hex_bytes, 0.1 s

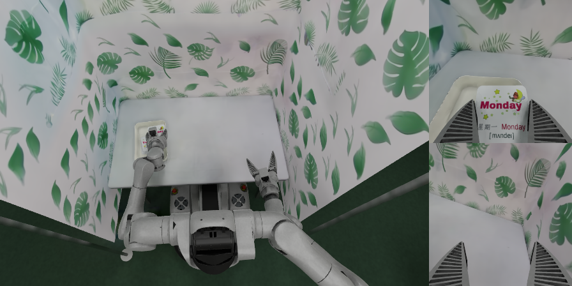R 232 1146 528, -6 33 94, 94 -31 17, 119. L -322 1265 734, -18 60 78, 97 1 23, 92. Camera 1351, 0 88 47, 100 -1 0

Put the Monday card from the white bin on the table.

80080080080080080001A82D97482D7A680384245A
